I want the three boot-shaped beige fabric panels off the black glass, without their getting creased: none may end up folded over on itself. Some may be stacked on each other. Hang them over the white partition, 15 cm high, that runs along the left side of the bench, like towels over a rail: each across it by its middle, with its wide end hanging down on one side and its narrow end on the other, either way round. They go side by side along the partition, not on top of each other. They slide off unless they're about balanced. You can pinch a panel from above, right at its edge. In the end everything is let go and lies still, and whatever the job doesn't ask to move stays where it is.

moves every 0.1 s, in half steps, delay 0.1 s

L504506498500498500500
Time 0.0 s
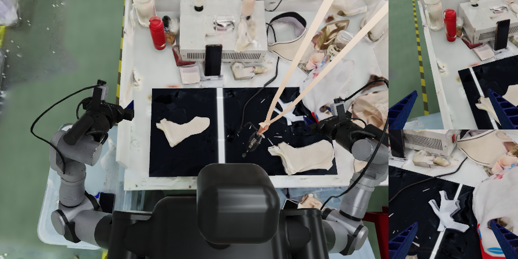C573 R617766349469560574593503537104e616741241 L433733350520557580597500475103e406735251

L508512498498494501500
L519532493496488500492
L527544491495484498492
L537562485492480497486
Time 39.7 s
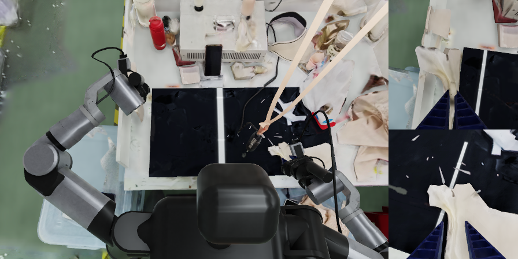C573 R594798311480581555594500533032e630714217 L439748363492589545598500518009e405681281

L415520501
L418522497
L423522495498498496492
L427522495499498494492
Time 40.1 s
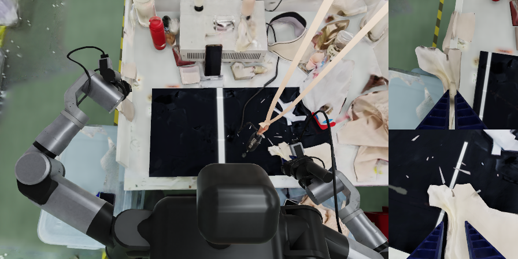C573 R594798311480581555594500533032e630714217 L425751364492589545598499518009e401683276

L430524496499496494492
L435528495498496492492
L441536494498498488492
L444542495499498485492
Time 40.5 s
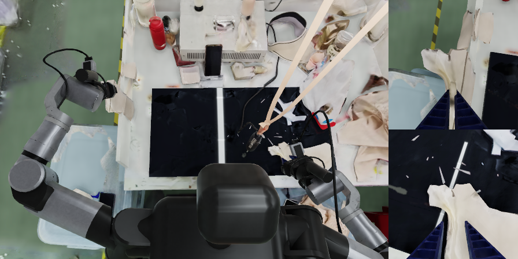C573 R594798311480581555594500533032e630714217 L413755364498589545598493518009e398683272

L453548495498496483492
L461552495498496483492
L475556495498498483492
L483556493498498483492
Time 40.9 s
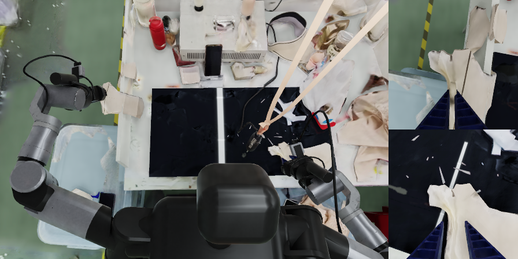C573 R594798311480581555594500533032e630714217 L406765364511589545596479518009e397688270

L492556493498496483492
L497556495498496483492e504546503
L503550494497498486492e504544503
L507542492498498488492
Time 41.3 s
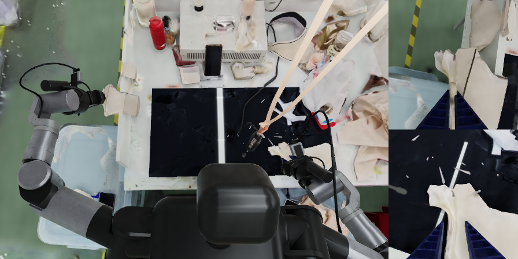C573 R594798311480581555594500533032e630714217 L406773364520587545593468519009e398695271

L505530493498500492492
L502522495
L499514494
L499510494
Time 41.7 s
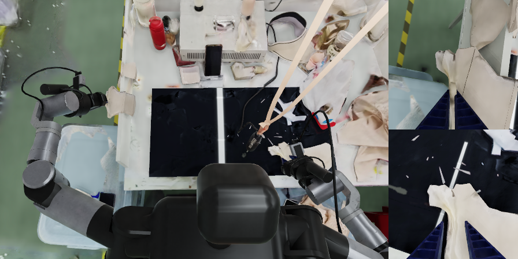C573 R594798311480581555594500533032e630714217 L407777364525586545591464519009e398699272

L496508493
L497508495
L499508494
L499508494
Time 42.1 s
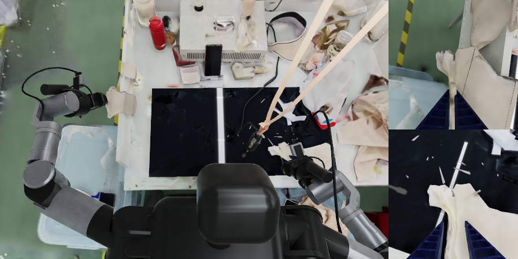C573 R594798311480581555594500533032e630714217 L407778364525586545591464519009e398699272

L497506495
L498504496
hold
hold
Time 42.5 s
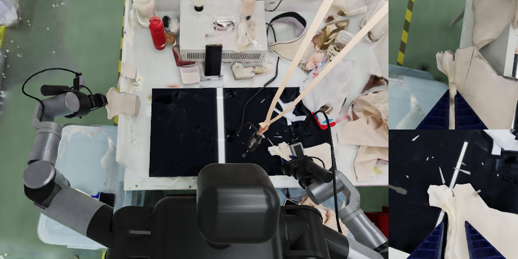C573 R594798311480581555594500533032e630714217 L407778363525586544591464519009e398699272

hold
hold
hold
hold
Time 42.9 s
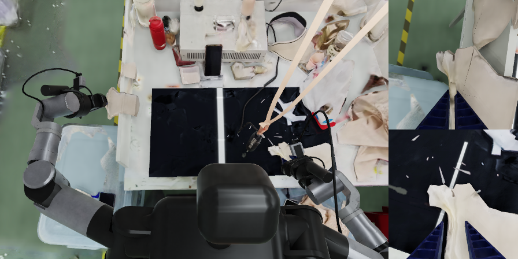C573 R594798311480581555594500533032e630714217 L407779363525586544591464519009e398699272

L500500500500500500524
L500500500500500500524
L500498500500500500517
hold
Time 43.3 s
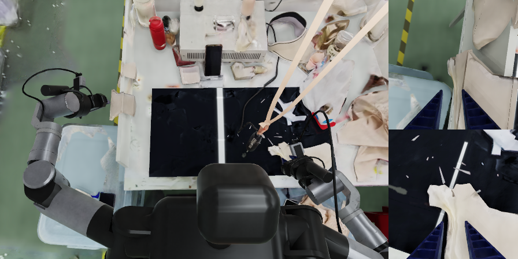C573 R594798311480581555594500533032e630714217 L407779363525586544591464519030e398699272

hold
hold
hold
hold
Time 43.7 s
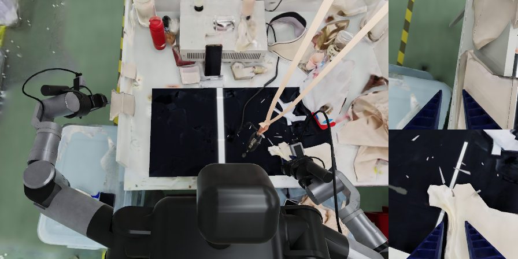C573 R594798311480581555594500533032e630714217 L407779363525586544591464519031e398699272

hold
L500490500
L500480500500500504500
L499456503501500511500
L503434505503502514500
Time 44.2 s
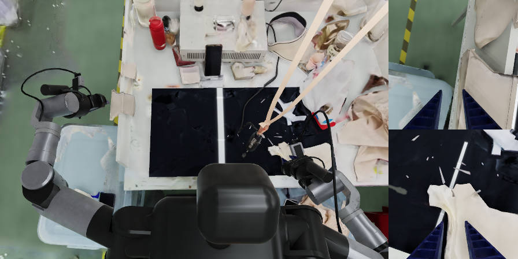C573 R594798311480581555594500533032e630714217 L406775362521588544592468521031e397695270

L514422502504502521500
L526422493501502524500
L551432485500506527500
L562444477501504529500
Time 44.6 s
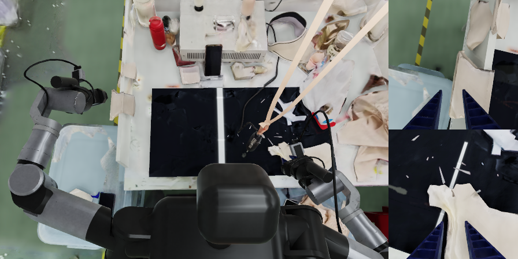C573 R594798311480581555594500533032e630714217 L409761360504590544596485522031e396686268

L580462468502504526500
L586472462502502521500
L594484456504500512500
L601492455505500504500
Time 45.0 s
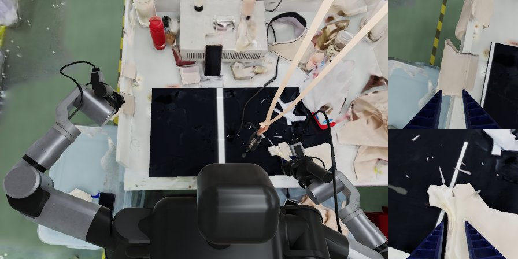C573 R594798311480581555594500533032e630714217 L422755353491589545597498523031e397682268

L589498459504500503500e508518520
L578498464503500501500e511524526
L553502472500498500500
L534504483
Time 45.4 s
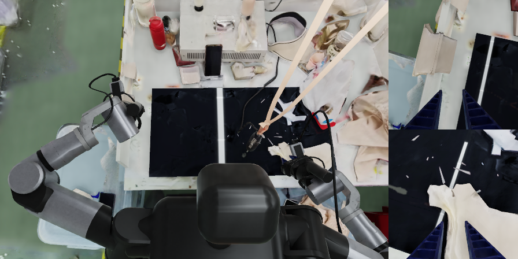C573 R594798311480581555594500533032e630714217 L438755345488588546597500526031e398685272

L515500494
L509496500
L504494503
L504494503
